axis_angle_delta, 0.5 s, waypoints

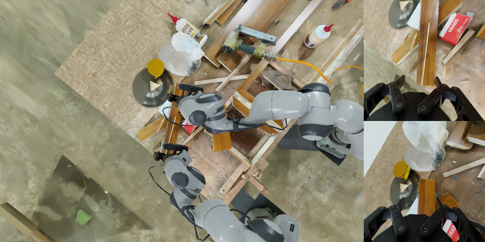R 743 63 112, 43 -18 -89, -82 -48 -30, 88. L 605 329 79, 32 -9 -94, -84 -49 -24, 88. Camera 583 227 1494, 5 -5 -100, -77 -64 0

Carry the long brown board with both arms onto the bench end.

right position: -0.4 -0.2 -5.0; rotation: -0.42 -0.47 -0.77 0.9; gripper: 8.8
left position: -0.5 0.0 -4.7; rotation: 0.19 0.54 -0.82 0.4; gripper: 8.8
